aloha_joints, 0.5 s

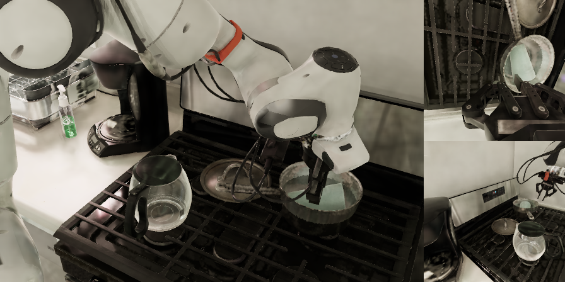R joints -24 8 -13 -125 19 141 33, 498 -331 190, 25 4 -97, 96 12 25, 32. Camera -208 -478 778, 72 41 -55, 49 -87 0
[-0.414, 0.134, -0.223, -2.174, 0.331, 2.463, 0.577, 0.36]

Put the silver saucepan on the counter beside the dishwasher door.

[-0.406, 0.116, -0.226, -2.200, 0.324, 2.479, 0.599, 0.37]
